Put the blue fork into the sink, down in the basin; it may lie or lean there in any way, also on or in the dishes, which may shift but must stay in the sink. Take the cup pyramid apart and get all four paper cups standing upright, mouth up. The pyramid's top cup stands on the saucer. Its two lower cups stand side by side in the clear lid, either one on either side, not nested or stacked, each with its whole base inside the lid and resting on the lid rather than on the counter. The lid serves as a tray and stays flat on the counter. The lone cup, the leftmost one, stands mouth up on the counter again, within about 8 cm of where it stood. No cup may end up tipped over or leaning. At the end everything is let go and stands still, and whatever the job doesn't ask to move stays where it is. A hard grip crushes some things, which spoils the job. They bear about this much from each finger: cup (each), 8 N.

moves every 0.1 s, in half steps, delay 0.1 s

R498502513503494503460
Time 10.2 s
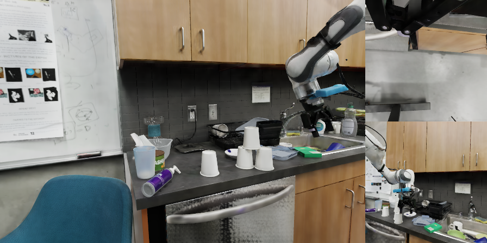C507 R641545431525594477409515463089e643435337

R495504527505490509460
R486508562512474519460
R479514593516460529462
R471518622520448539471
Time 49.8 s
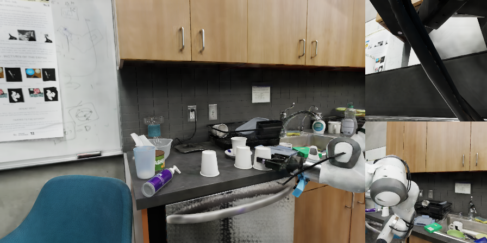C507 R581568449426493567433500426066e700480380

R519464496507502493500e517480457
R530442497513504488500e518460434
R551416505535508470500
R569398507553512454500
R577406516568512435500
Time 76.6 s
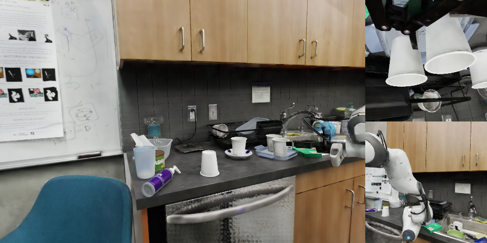C507 R627558473434506575574517565089e684453365

R449430422472536608500e494486467
R431448431463528616500e526512487
R413468441457516619500
R402476449454510621500
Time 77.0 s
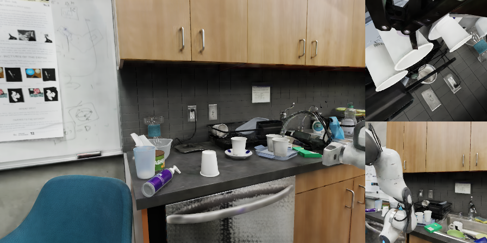C507 R618549461449488585562563546089e685452360

R394484456454506627500
R388488462452504631500
R381498463449502631500
R378514463447500628500e613748605
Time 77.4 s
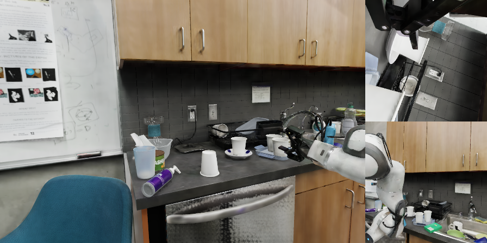C507 R601547452457482588513596526089e695464366

R371528461443498624500e580772616
R364538459440498621500
R357548460439498616500
R352556460437498612500
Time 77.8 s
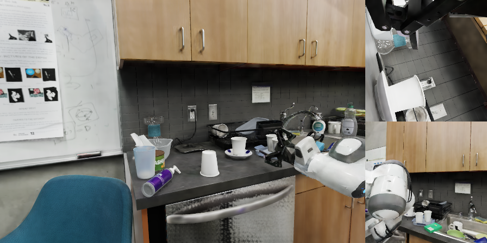C507 R582548443462481591455589500089e705492381

R354562463442496600500
R360566463446496588500e393710602
R370568465452496572500e379666587
R374568464456496562500
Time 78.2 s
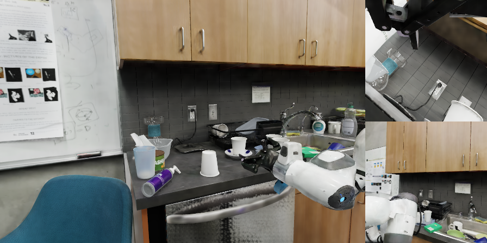C507 R561554436464487592419554476089e697524396

R380568464461496552500
R384568463463496548500e369586556
R391568465463498545500e365554554
R394562462464496541500
